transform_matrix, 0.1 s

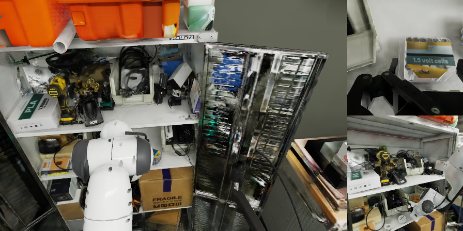R 723 49 34, 74 -27 -62, -35 -94 -1, 77. Camera -164 -149 1011, 79 -3 -61, -5 -100 0
matrix: 0.582 -0.347 0.735 0.723 -0.221 -0.938 -0.267 0.049 0.782 -0.007 -0.623 0.034; gripper: 0.077

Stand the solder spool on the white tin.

matrix: 0.588 -0.335 0.736 0.680 -0.207 -0.942 -0.264 0.073 0.782 0.003 -0.623 0.067; gripper: 0.078
